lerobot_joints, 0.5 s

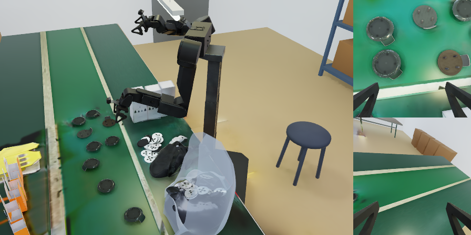R joints -63 46 59 -129 -19 -48 81, 581 -202 530, 96 0 -29, 9 -95 30, 99. L joints 9 0 11 98 -3 18 -75, 540 310 144, 48 20 -85, 48 -87 6, 99. Torso joints 20. Base. Camera -199 1735 1205, 20 -80 -56, -97 -25 0
{"right_j1.pos": -63.1, "right_j2.pos": 45.5, "right_j3.pos": 59.3, "right_j4.pos": -129.0, "right_j5.pos": -19.2, "right_j6.pos": -48.4, "right_j7.pos": 80.7, "right_grip.pos": 99, "left_j1.pos": 8.7, "left_j2.pos": 0.1, "left_j3.pos": 10.9, "left_j4.pos": 98.0, "left_j5.pos": -3.4, "left_j6.pos": 18.0, "left_j7.pos": -75.1, "left_grip.pos": 99, "t1.pos": 20.0, "forward.pos": 0.0, "left.pos": 0.0, "turn_left.pos": 0.0}

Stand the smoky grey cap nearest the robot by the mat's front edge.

{"right_j1.pos": -63.1, "right_j2.pos": 45.5, "right_j3.pos": 59.3, "right_j4.pos": -129.0, "right_j5.pos": -19.2, "right_j6.pos": -48.4, "right_j7.pos": 80.7, "right_grip.pos": 99, "left_j1.pos": 14.5, "left_j2.pos": 0.2, "left_j3.pos": 15.4, "left_j4.pos": 83.6, "left_j5.pos": -4.9, "left_j6.pos": 28.7, "left_j7.pos": -78.1, "left_grip.pos": 99, "t1.pos": 20.0, "forward.pos": 0.0, "left.pos": 0.0, "turn_left.pos": 0.0}
